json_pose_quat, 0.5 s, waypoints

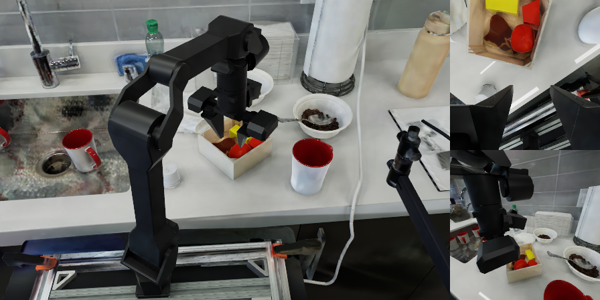R 250 -161 143, -1 -1 -100, -59 -81 1, 47. Camera -347 -120 719, 70 -3 -71, -4 -100 0
{"arm": {"position": [0.250, -0.161, 0.143], "rotation": [0.006, 0.950, -0.311, -0.002], "gripper": 0.047}}

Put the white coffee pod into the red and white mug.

{"arm": {"position": [0.251, -0.040, 0.098], "rotation": [-0.005, 0.941, -0.339, -0.005], "gripper": 0.053}}
